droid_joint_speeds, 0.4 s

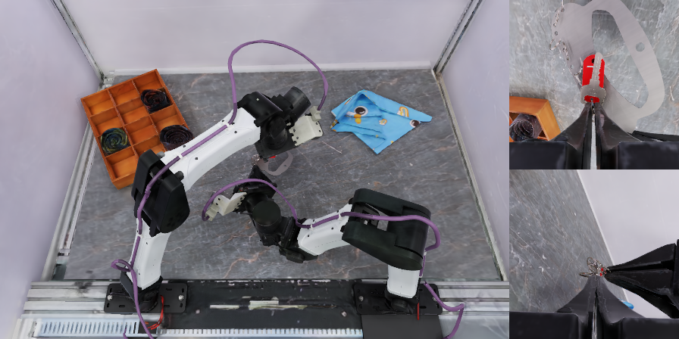R joints 68 106 41 60 45 -59, 284 38 144, 91 41 -7, 24 -39 89, 2. L joints -47 119 114 -66 -10 25, 335 9 149, 33 -11 -94, -90 -34 -27, 2. Camera -164 2 955, 49 4 -87, 1 -100 -4

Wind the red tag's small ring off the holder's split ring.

[0.01, -0.03, 0.03, -0.15, 0.04, 0.16, 1.00, 0.06, -0.31, -0.50, 0.47, 0.15, -0.03, 1.00]
